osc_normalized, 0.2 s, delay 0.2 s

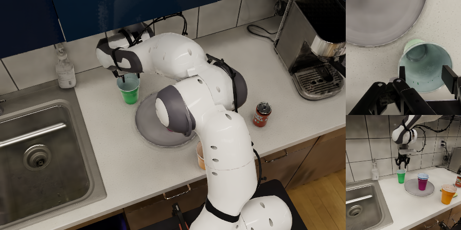R 703 77 282, 0 1 -100, -1 100 1, 53. Camera -188 245 1427, 50 -19 -85, -35 -94 0

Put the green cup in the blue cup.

[0.008, 0.003, -0.034, 0.000, 0.000, 0.000, -0.24]
